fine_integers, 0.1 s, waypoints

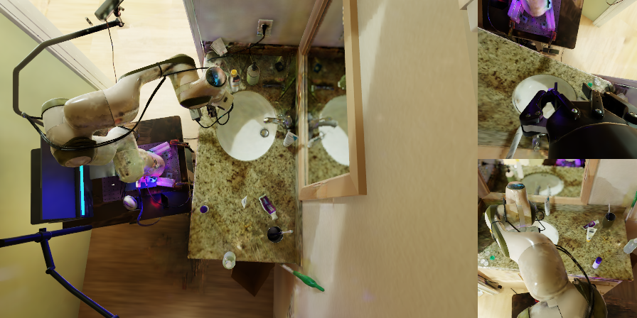R 383 167 266, -18 15 -97, -13 98 17, 65. Camera 452 -299 1311, 3 19 -98, 99 -16 0
38329,16723,26569,2118,-29526,-2419,6455

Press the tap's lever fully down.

47727,15340,24526,691,-31260,-1631,1353
